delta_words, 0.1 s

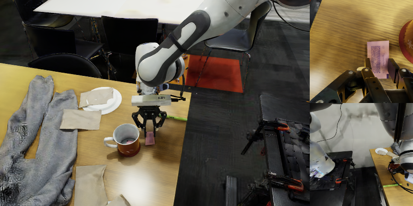R -20 661 469, 2 87 -50, -100 0 -4, 32. Camera 683, 0 72 69, 100 0 0

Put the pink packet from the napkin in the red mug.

R up 3 tipaway 0 close 32
